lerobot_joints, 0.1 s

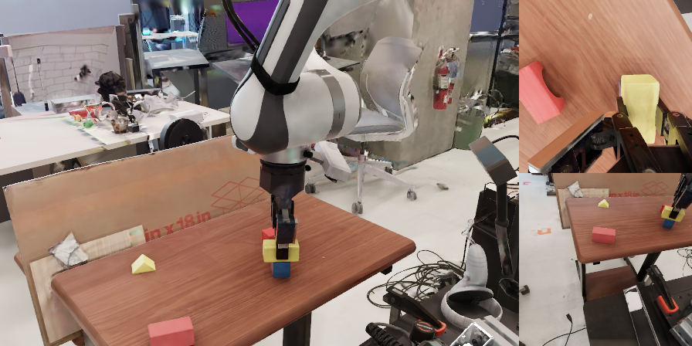R joints 14 19 -13 -136 10 155 -62, 510 1 51, 0 0 -100, -83 56 0, 30. Camera -55 485 484, 74 -57 -37, -61 -79 0
{"j1.pos": 14.2, "j2.pos": 19.4, "j3.pos": -12.8, "j4.pos": -135.6, "j5.pos": 9.7, "j6.pos": 154.8, "j7.pos": -61.8, "grip.pos": 34}

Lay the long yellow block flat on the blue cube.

{"j1.pos": 14.2, "j2.pos": 19.4, "j3.pos": -12.8, "j4.pos": -135.8, "j5.pos": 9.8, "j6.pos": 155.0, "j7.pos": -61.8, "grip.pos": 68}
